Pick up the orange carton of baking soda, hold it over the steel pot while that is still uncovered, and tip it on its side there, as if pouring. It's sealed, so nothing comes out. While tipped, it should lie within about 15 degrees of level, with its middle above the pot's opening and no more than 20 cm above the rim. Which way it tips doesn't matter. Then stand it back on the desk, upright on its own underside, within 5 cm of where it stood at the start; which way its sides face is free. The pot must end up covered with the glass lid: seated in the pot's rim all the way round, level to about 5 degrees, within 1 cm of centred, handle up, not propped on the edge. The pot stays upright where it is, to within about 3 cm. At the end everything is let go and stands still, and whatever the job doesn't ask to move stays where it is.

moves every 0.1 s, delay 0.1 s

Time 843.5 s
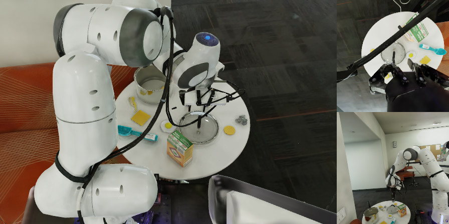C551 R528740440498600504400498501049e472597372

R514509516497507498500
R513509513497506498500
R512508512497506498500
R512508511497505498500
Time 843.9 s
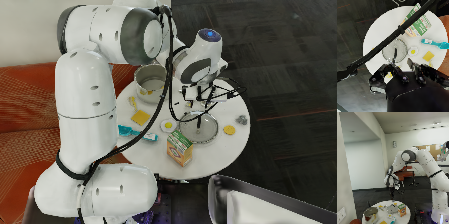C551 R530741444498600503400498508049e472600375

R512508511497505498500
R510509509497504498500
R509509506497503498500
R508509503497502498500
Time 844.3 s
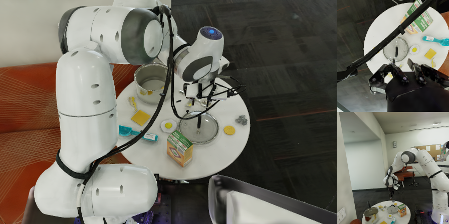C551 R531741447498600503401498511049e472601377

R507508502497502498500
R506508501497502499500
R505507502
R504505502
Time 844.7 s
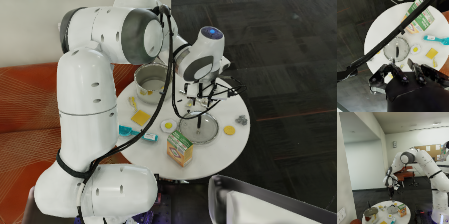C551 R532742447498600502401498513049e472603378

R502503501
hold
hold
R498498499
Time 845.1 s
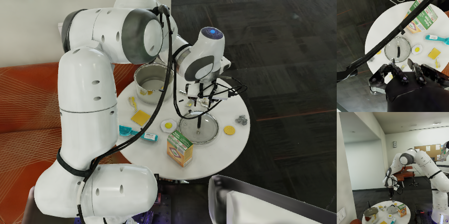C551 R534744448499600501401499513049e471604380

R499498499
R499498499
R499498498
R499498498
R499498499
R499498499
R499498499
R499498499
R499498499
R499498499
R499499498
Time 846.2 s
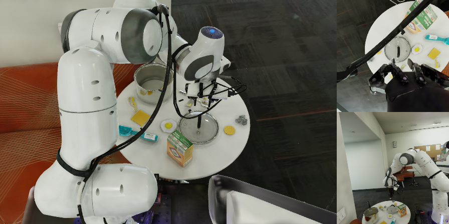C551 R533743448499600501401499513049e471604380

R499500498
R499500498
R499501498
hold
hold
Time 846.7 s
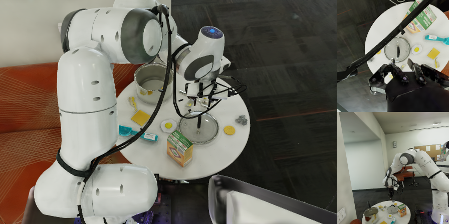C551 R533743447499600501401499513049e471604380

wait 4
R499512500
R498525498
R499539499501501499500
R503549500
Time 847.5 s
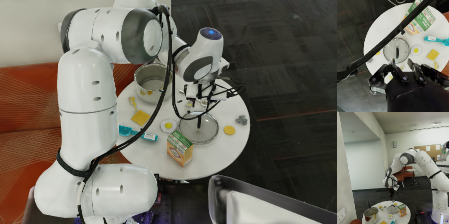C551 R532745446499600500401499513049e471605380

R505546502501502499500
R507544503
R508539507
R509534510
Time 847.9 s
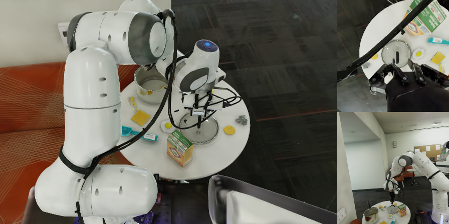C551 R530756444499600499401499514049e473609384

R509531511503501499500
R509524510503501499500
R509522509
R508520509
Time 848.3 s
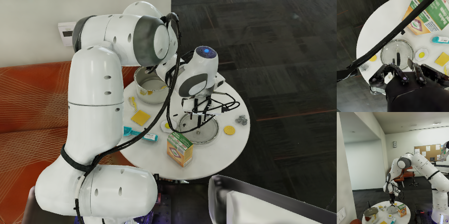C551 R531762445499600499401500515049e475613387

R508520509
R508520508
R508521508
R508522507
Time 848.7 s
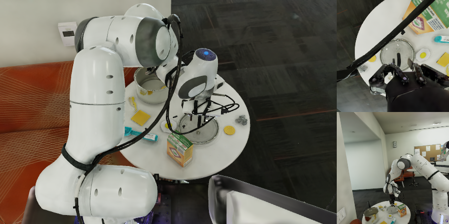C551 R531764445499600499401500515049e475615388

R508519507
R508516507
R508514508
R507512508
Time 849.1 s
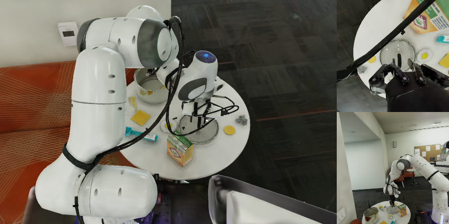C551 R531766445499600499401500515049e476617389

R506511506
R505508504
R502504502
hold
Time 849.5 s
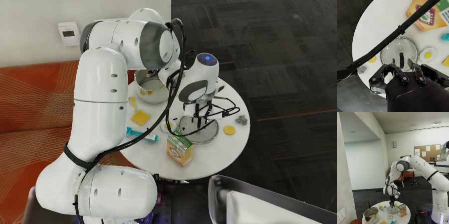C551 R533769447500600501401500515049e477619391

R499498500
R499497500
R499497499
R499498498
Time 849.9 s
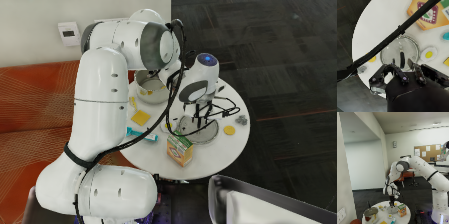C551 R533770447500600501401500515049e477620391

R499498498
R499498498
R499498498
R499498498
R499498498
R499498498
R499498498
R499498498
R499498498
R499499498
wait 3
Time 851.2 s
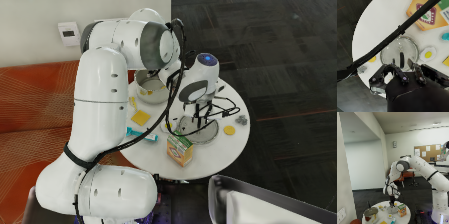C551 R533769447500600501401500515049e477619391

hold
hold
R500500501500500500460
R500500501500500500460
R500500501500500500460
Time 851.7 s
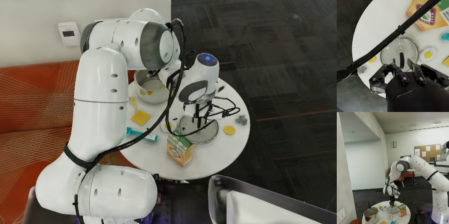C551 R533769447500600501401500515042e477619391

R500500501500500500463
R500500501500500500473
R500500501500500500482
R500500501500500500486
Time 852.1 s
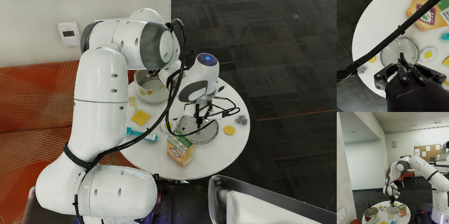C551 R533769447500600501401500515014e477619390

R500500501500500500486
R500500501500500500486
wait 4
R500486500
R500473500
R498450501
R496430500
R487419506
